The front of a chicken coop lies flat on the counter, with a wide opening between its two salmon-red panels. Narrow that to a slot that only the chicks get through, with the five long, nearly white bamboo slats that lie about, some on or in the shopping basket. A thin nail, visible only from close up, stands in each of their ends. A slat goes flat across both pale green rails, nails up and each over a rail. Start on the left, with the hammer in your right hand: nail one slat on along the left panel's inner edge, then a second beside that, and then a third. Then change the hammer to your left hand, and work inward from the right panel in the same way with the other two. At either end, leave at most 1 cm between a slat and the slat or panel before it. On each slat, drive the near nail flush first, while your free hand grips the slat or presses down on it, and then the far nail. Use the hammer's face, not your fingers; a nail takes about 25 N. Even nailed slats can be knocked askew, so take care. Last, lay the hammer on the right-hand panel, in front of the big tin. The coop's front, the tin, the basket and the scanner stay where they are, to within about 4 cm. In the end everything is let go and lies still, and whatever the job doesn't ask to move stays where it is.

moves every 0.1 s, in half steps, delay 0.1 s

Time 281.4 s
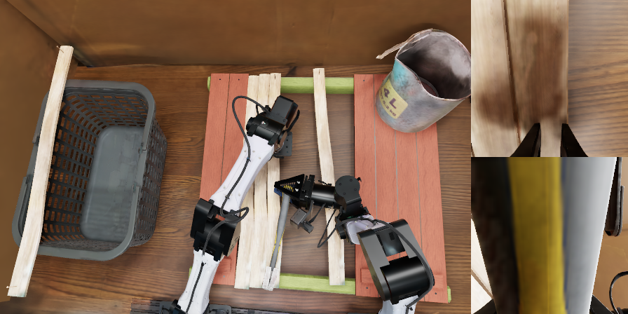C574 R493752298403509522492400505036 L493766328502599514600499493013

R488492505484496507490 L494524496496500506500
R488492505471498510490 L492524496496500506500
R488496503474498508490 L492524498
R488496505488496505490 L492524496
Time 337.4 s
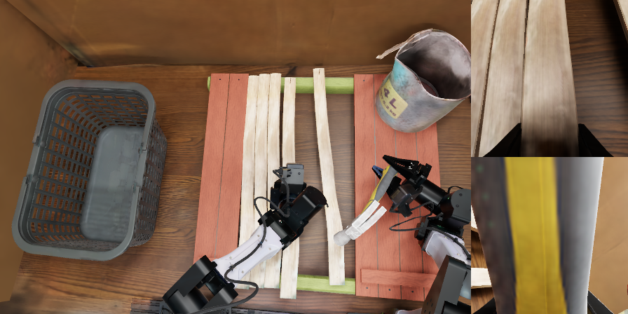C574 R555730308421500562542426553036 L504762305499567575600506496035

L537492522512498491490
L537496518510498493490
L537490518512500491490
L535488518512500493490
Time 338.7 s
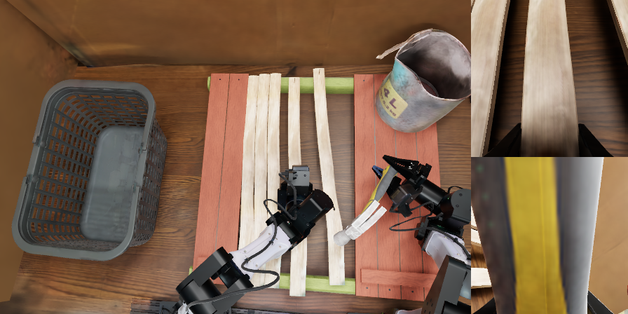C574 R555730308421500562542426553036 L508767307499564577600503498035

L515490509
L515488509
L513486509
L510486507
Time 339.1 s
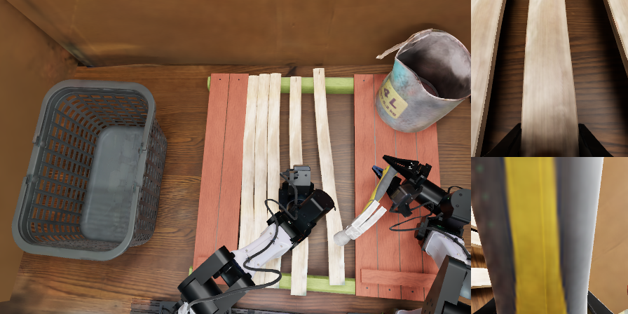C574 R555730308421500562542426553036 L509767307500563577600502498035

L504492504
L502496502
hold
hold
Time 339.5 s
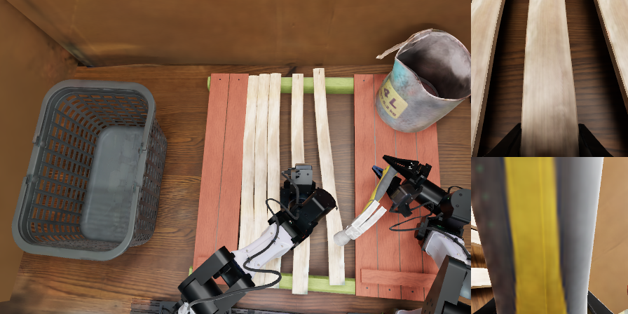C574 R555730308421500562542426553036 L510766308500562578600502498035

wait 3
L500504500
L500508502
L500514502
L498518504
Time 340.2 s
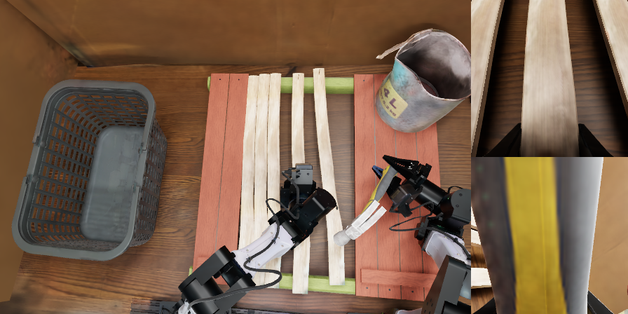C574 R555730308421500562542426553036 L510766308501562578600502498035

L496520504
L496516502
L494516500
L492516502
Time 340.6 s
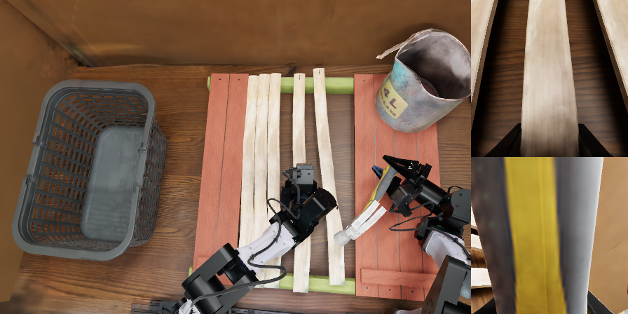C574 R555730308421500562542426553036 L510768309501562579600502497035

L492514500
L492512500
L492510498498500500514
L492510498498500500511
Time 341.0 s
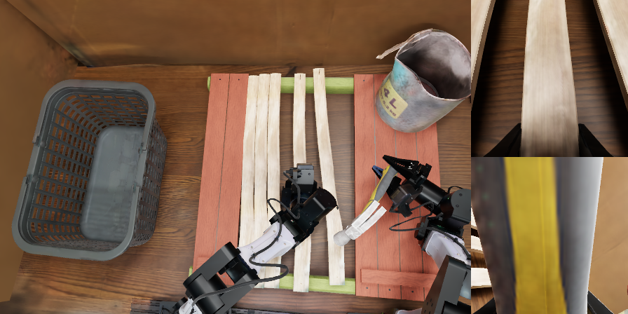C574 R555730308421500562542426553036 L511769309501561579600502497035

L490510499496500500509
L488514497
L492514494
L494512492
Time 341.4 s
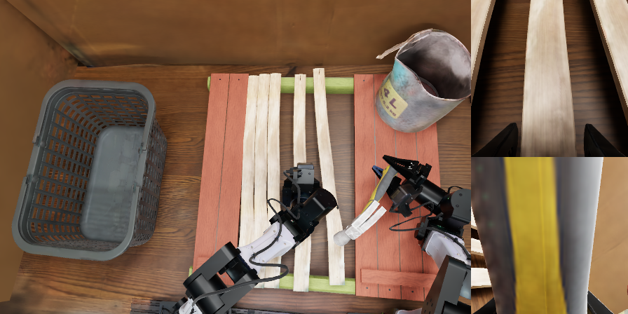C574 R555730308421500562542426553036 L511768309502561579600501497045

L494512492496502502507
L494512494496502502507
L494512494
L496508496
L496504498
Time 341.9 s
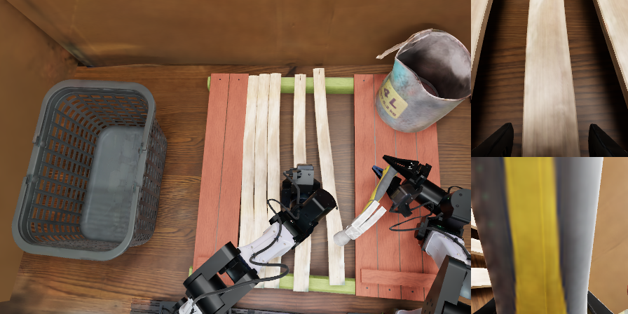C574 R555730308421500562542426553036 L511769308502562578600502496051

hold
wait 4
L500490500
L500484500
L500464500
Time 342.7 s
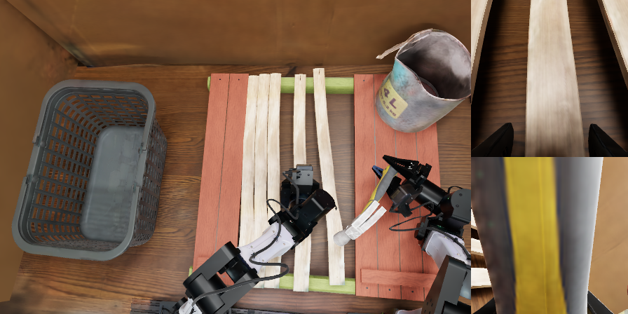C574 R555730308421500562542426553036 L510770308501563578600503496051

L504440502
L506414506512506495500
L513396509519512491500
L508402504528522494506
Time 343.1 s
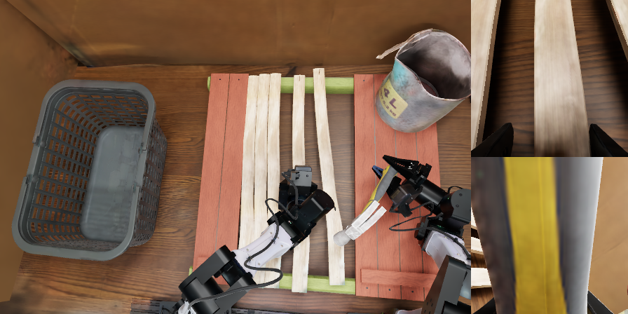C574 R555730308421500562542426553036 L509764307502562578600505494052

L498422492530530500506
L489446483531536510506
L489452481531538514500
L491452479531542516500
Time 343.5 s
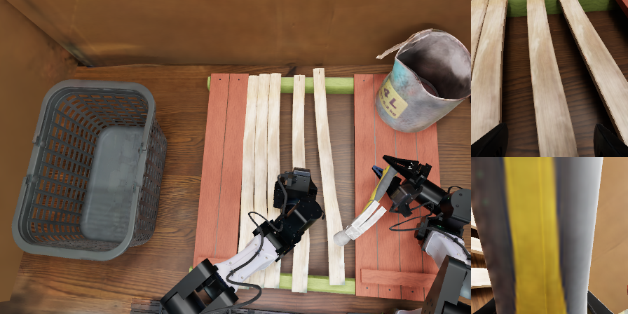C574 R555730308421500562542426553036 L508755306516547587598505480060

L493450478533542516500
L495450478533544516505
L499452476533546518505
L501452476535546516505
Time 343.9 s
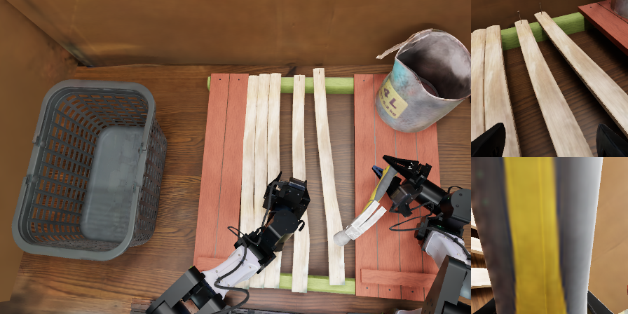C574 R555730308421500562542426553036 L504749303530533589592515463065

L504450474535548514500
L504452472535548514500
L506450472537548514500
L510448469537550512500
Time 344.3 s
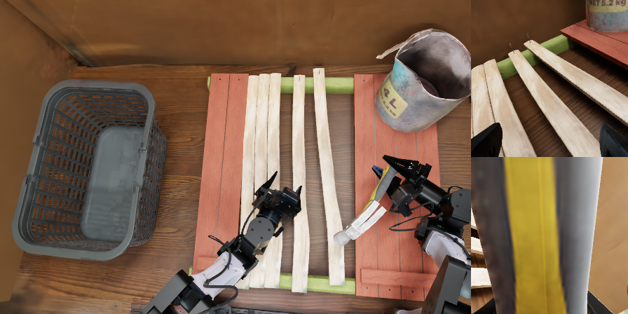C574 R555730308421500562542426553036 L501743300546520586582528450067

L510448465537550512500
R490500499500500496490 L514446461539552512500
R478500499502498494490 L516442457539552510500
R452492497507494488490 L517442451539552510500
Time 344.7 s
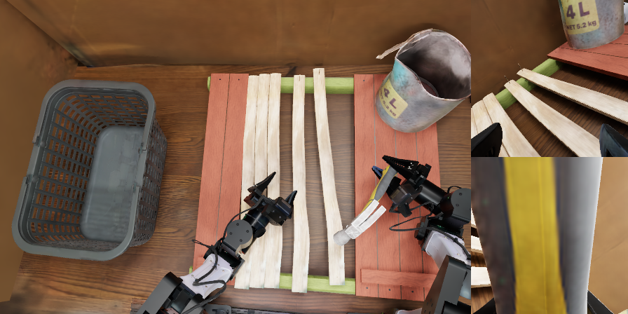C574 R555733308422502562542428555036 L500737297562510578568542440067

R426482496515488483490 L517440447541552508500
R411476493521484479490 L517444449539550508500
R409476493523484477490 L515452451535546508500
R416474495523486477490 L515454453530542506500
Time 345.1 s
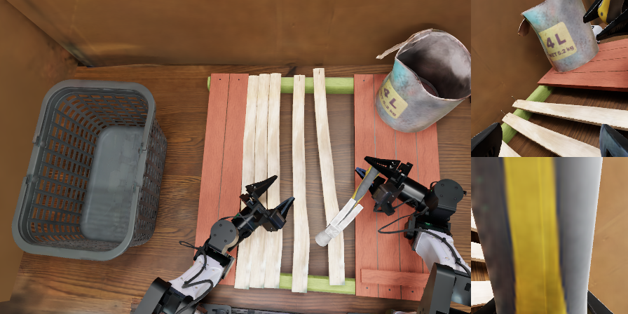C574 R542734307417508556533426559036 L500731292577501564553555435067

R416468499527486476490 L513454453530540504500
R416462501529484476490 L511452455530538504500
R416458505529484478490 L510454457528536504500
R414450507531478480490 L507450455532538504500
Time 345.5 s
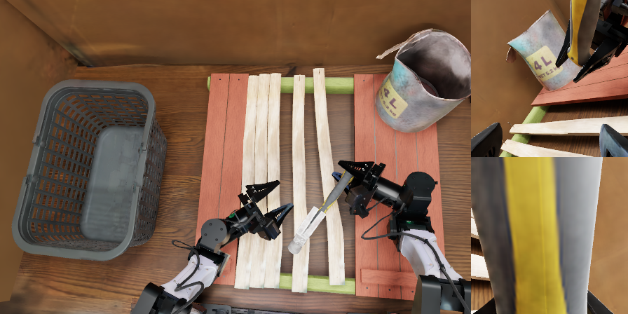C574 R528737306415516550520422560036 L500727287586496551541564435067

R410446505531474482490 L507446455534540504500
R426444504529476488490 L508450461530536504500
R432448500526470492490 L510442461534538504500
R436454498520464497490 L510442461534538504500
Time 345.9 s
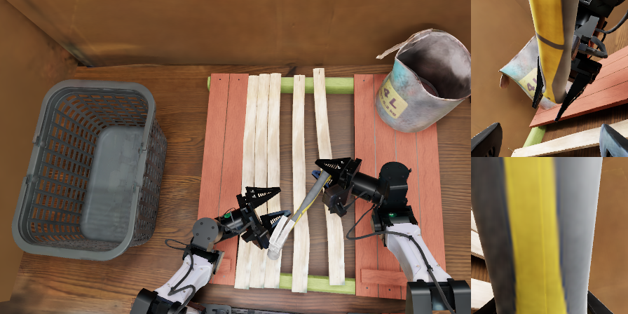C574 R516736306413522543507417555036 L500723283593494536529572437067

R444458499518466499490 L510448465530534502500
R448464495514462503490 L516452463532534502500
R451468493512460505490 L518456465530534504500
R453464493512460507490 L518458469530532504500
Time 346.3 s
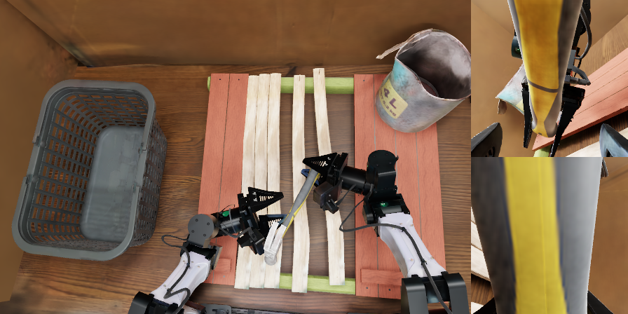C574 R509735307408523532497416554036 L501719279597493522519580443067

R465464490512468507490 L514464473524526503500
R469462488510468507490 L515468477522522501500
R469462486509468510490 L517472479520522501500
R465458484509466512490 L519472483520520501500
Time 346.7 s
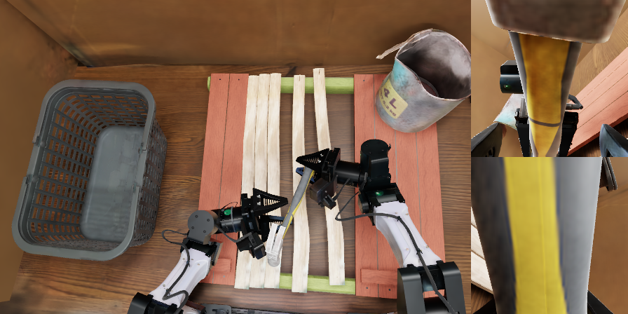C574 R507736309406525525491415553036 L502716276599493511512585449067

R465458480509466514490 L519478485518520501500
R465458480507466514490 L519484485516518501500
R467458480507466514490 L521486485514518501500
R473458480505470514490 L517484489510514501500
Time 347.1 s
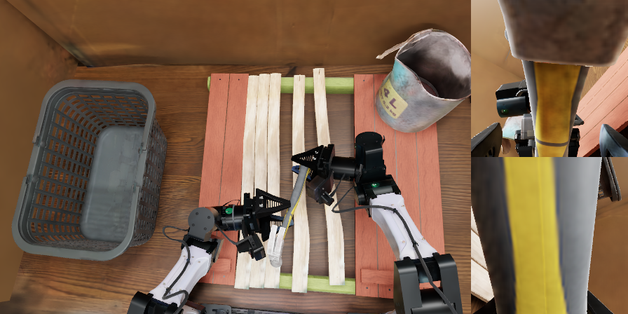C574 R504736309405526518487415551036 L503715274600493504508589455067

R479456479507476516490 L514486493506510502500
R481456477505478516490 L512486493506508500500
R483460477501478514490 L512482493508508498500
R483460477501480514490 L510482495506508498500
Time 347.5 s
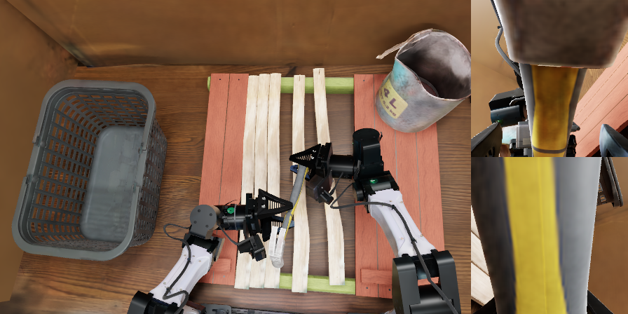C574 R503735309404525516486414549036 L504716274600494502506589455067

R485464479503482514490 L510482495506506498500
R491474479499484512490 L508488498
R493480484498488508490 L506492498
R497486490498492506490 L502494500
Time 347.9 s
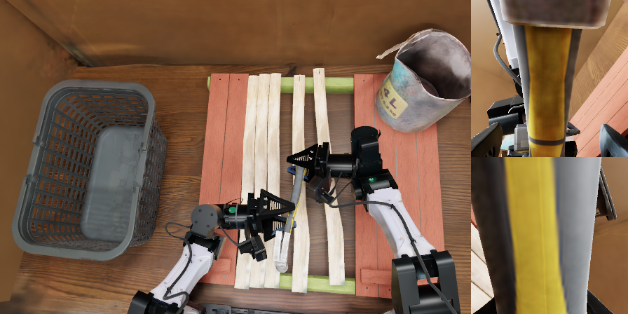C574 R501731307403520510487413547036 L505714273600493500506590458067

R498494494
hold
R500504500
R502506502
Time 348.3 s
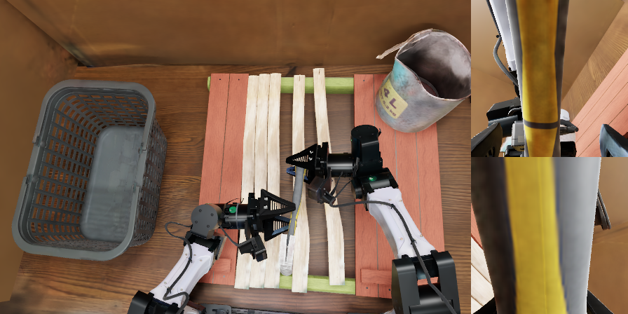C574 R501730306402518507487412546036 L505713273600493499506591458067

R502504502
R500504502 L506500502498500500478
R500504502 L512500501498502500478
R502504502 L512500501500502500490
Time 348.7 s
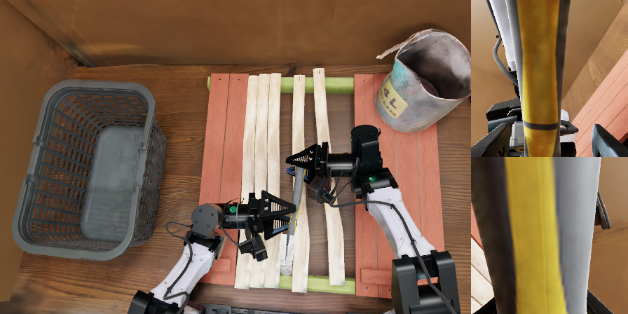C574 R501730306402518507487412547036 L506713273600493498506590458046

R502504502 L512500501
R500504502 L514500501
R500504502 L512500503500498498500
L506502508498496498493
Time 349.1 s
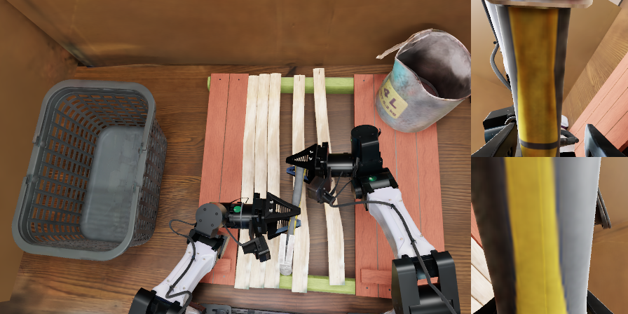C574 R501730306402519508487413547036 L508713272600493495505591458046

L502502508498496500493
L500502508
L500502506
L500502506
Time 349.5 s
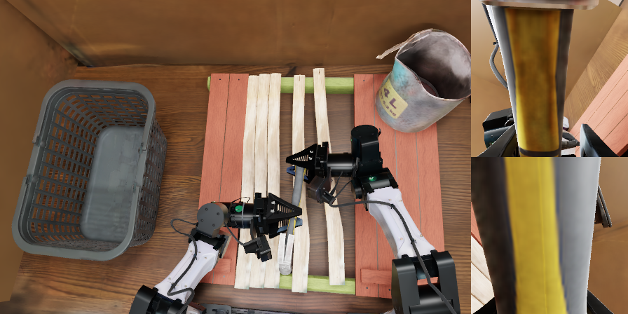C574 R501730307402519508487413547036 L508713273600492496505591458039

L500502506
L500502504500496500461
L500500502500498500461
L500506498498500500473
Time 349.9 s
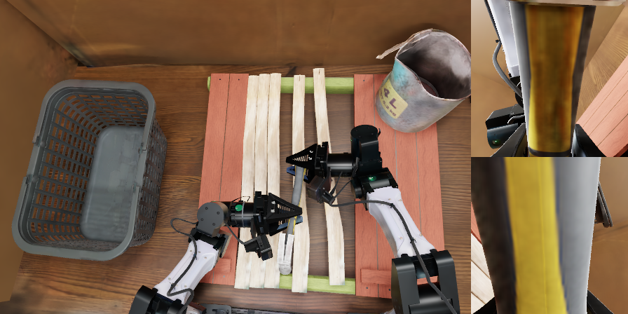C574 R501731307402519508487412546036 L508713274600492497506591458028

L500506498498500500473
L500506498498500500473
L500506498
L500506498
L500506498
L500506498
L500506498
L500504498
L500504498
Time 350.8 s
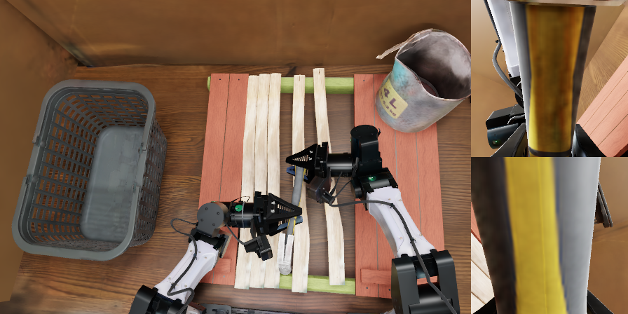C574 R501731307402519508487412546036 L508713273600492497506591458028

L500504500
L500504500
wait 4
R502496500498500500525
R502496498498500500525
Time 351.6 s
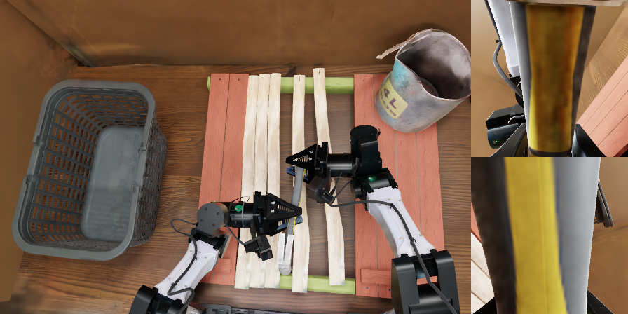C574 R501731306402519507487414549039 L508713273600492497506590458029

R500496500504500500520
R500498508522502497500 L498484504
R500498508528500496500 L498484504
R502500508528500496500 L498484504
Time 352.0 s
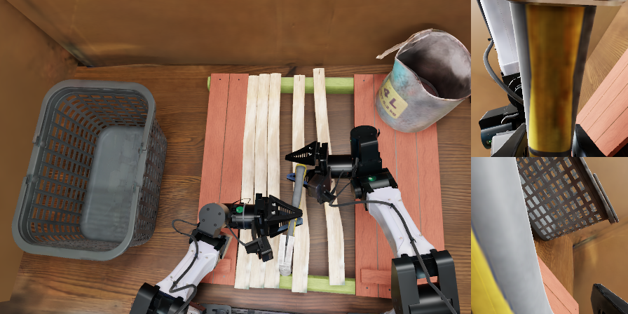C574 R501731305402518506488419558060 L509715273600493497505590458029

R512498503528502496476 L498484504
R522494499528506496476 L498484504
R543486485526512498512 L500490498
R563474476526516498522 L500496496
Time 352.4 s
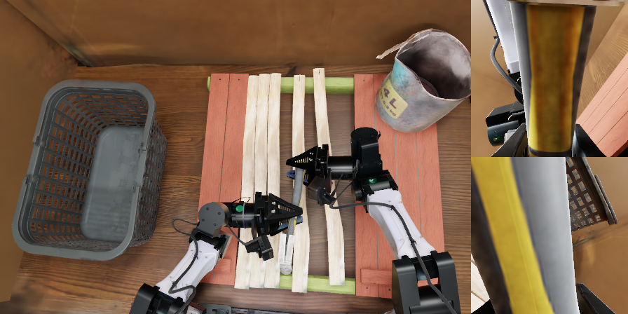C574 R502730304402518508489415552048 L509714273600493497505590457029

R572472462520520499511 L500494500
R567480454518520499500 L498496500
R554484461516516499500 L494498508
R533484454510512497500 L494498508502494500490
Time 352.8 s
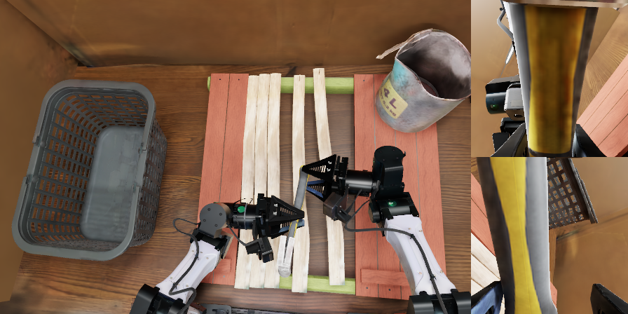C574 R512722296403515519495411546060 L509713272600493495504590456029

R519486445508510496500 L496500506
R513496445504510496500 L500498500506498498490
R507502446502508494500 L500496496506500498490
R499508446498508494500 L500498496
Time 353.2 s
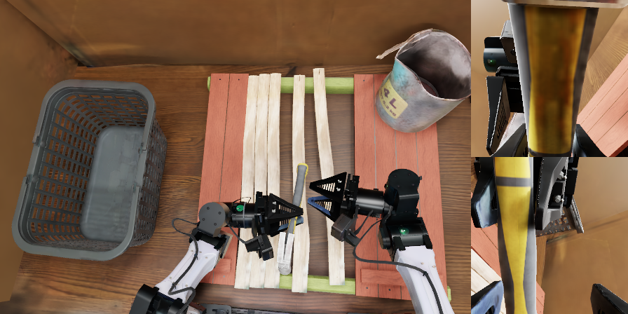C574 R513714284403513520497409542060 L509713273600492497506590456029

R495504444500508492500 L500502496
R487502443500510492500
R485502445500510492500
R485508453498512492500
